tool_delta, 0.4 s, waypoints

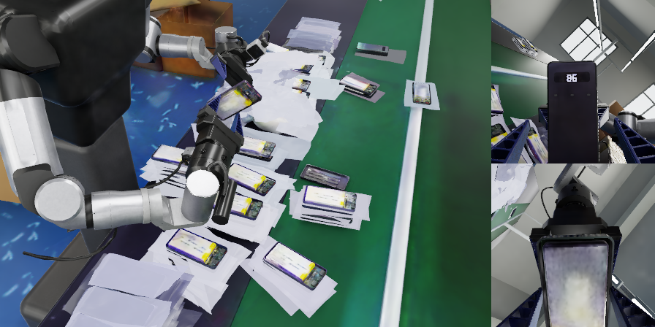R -44 599 896, 14 -10 98, -66 -75 2, 65. L -22 580 953, 16 -15 -97, -66 -75 1, 86. Camera 905, 0 66 75, 100 0 0

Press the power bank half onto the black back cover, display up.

R500500500500500500485 L487500520499501500501
